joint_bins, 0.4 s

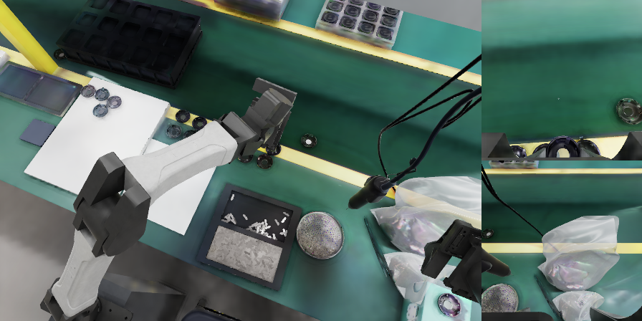R joints 0 72 71 -41 -1 0, 340 -303 227, 74 1 -67, 1 -100 0, 73. L joints -26 132 108 -24 -17 -15, 534 91 57, 70 -1 -71, -5 -100 -4, 39. Camera 151 -3 762, 38 16 -91, 38 -93 0

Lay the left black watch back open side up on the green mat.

128 128 128 128 128 128 254 107 125 125 120 106 104 99
